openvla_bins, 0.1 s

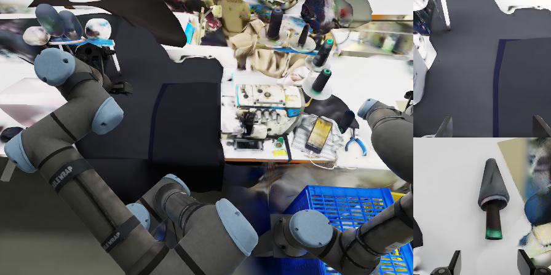R 834 -59 1079, 30 17 94, 91 25 -34, 64. L -302 -147 808, 2 -1 100, 100 0 -2, 87. Camera 1067, -2 -47 -88

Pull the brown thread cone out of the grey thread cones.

128 128 129 128 128 128 188 128 128 128 128 128 128 255
